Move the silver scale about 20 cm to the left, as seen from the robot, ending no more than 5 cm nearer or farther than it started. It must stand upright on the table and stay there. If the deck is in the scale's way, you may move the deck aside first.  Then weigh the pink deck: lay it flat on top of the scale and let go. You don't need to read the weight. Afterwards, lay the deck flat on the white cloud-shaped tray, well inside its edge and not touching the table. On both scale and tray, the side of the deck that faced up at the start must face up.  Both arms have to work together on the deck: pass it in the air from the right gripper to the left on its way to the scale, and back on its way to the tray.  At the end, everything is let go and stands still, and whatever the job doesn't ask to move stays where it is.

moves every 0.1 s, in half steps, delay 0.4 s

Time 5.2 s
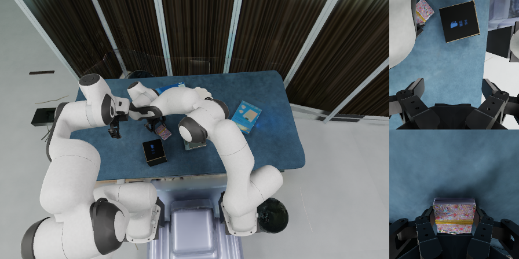C563 R447795399531590470570500571055e510681351 L413725364501600496506496400085e433639251

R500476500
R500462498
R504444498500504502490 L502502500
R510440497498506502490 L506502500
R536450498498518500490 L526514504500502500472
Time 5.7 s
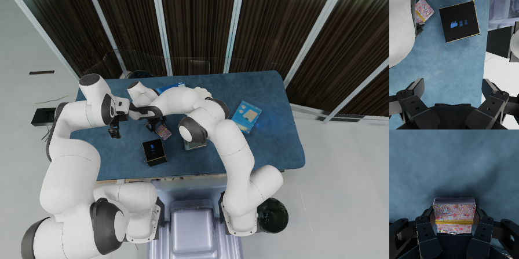C563 R447794400531590470570499571055e511679350 L413725364501600496506496400085e433639251

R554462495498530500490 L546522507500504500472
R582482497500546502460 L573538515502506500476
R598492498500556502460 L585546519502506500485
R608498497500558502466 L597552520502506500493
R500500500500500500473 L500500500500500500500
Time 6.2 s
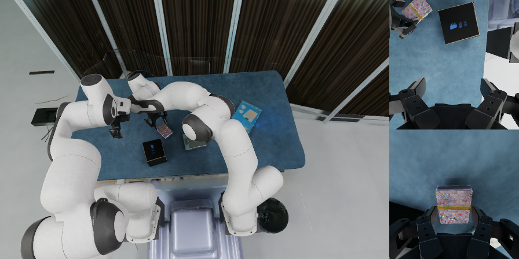C563 R454781400527590466579499561043e517670348 L418728365501600495504495400072e433638252

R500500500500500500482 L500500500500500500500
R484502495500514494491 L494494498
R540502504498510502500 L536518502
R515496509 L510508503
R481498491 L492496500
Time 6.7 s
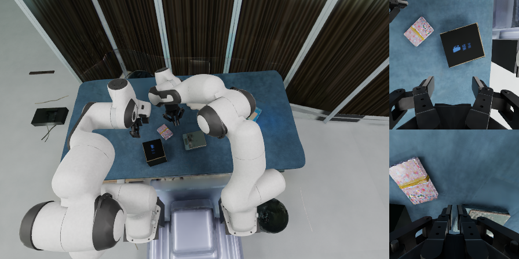C563 R469779400516590461593500538005e528660346 L429734368500600496501496400057e432636256

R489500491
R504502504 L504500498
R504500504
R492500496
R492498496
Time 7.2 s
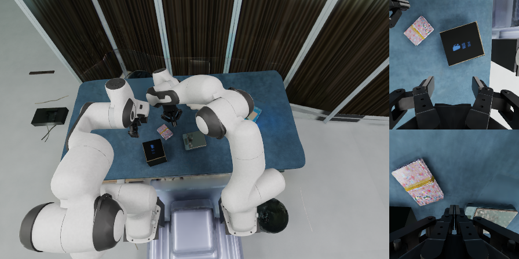C563 R470779400515590460594499533001e527660346 L431735368500600496500496400057e432637255

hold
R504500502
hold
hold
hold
